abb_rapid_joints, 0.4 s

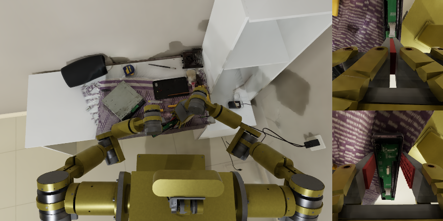R joints -56 105 -151 83 38 -98 -47, 370 -1 18, -14 28 -95, -88 -48 -2, 37. L joints -118 -107 158 -106 -26 129 -23, 318 100 74, 1 0 -100, -88 -48 0, 0. Camera 50 51 1241, 30 0 -95, 1 -100 1
T_ROB_R: MoveAbsJ [-55.9,104.6,-150.9,82.8,38.1,-98.0,-47.1], vmax, fine, tool0;
T_ROB_R: g_MoveTo 36.6;
T_ROB_L: MoveAbsJ [-118.3,-107.4,157.9,-106.2,-25.9,129.5,-23.2], vmax, fine, tool0;
T_ROB_L: g_MoveTo 0.0;

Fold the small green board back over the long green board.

T_ROB_R: g_MoveTo 23.5;
T_ROB_L: MoveAbsJ [-113.4,-100.6,160.2,-113.2,-23.5,128.3,-23.3], vmax, fine, tool0;
T_ROB_L: g_MoveTo 0.1;
